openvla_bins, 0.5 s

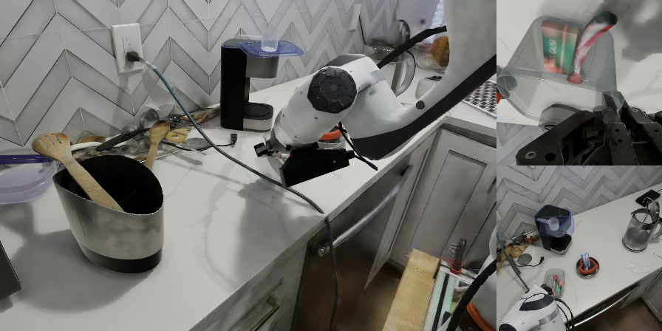R 63 -32 803, -17 23 96, -92 30 -24, 6. Camera 455, 5 -85 -52

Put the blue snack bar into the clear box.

128 129 128 127 128 128 203
